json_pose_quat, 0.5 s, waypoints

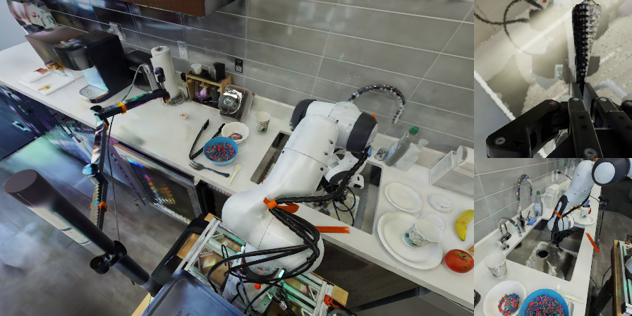R 529 -156 38, -4 2 -100, 54 84 -1, 10. Camera -223 -43 1052, 55 34 -76, 52 -86 0
{"arm": {"position": [0.529, -0.156, 0.038], "rotation": [0.020, -0.282, -0.959, -0.003], "gripper": 0.010}}

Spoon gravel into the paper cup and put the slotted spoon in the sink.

{"arm": {"position": [0.528, -0.157, 0.035], "rotation": [0.018, -0.282, -0.959, -0.002], "gripper": 0.004}}
